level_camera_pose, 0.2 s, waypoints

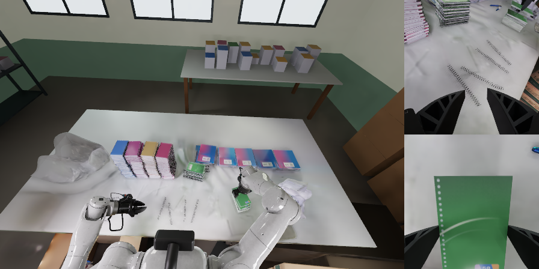R 303 1085 475, -1 100 0, 94 1 33, 81. L -318 1042 382, 71 64 29, 58 -31 -75, 38. Camera 1206, 2 72 69, 100 -3 0
R576771369499600500594501533081 L420760345571564529558469425038

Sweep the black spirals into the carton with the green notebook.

R566770369490599501597510524069 L427759347572564526558464427037
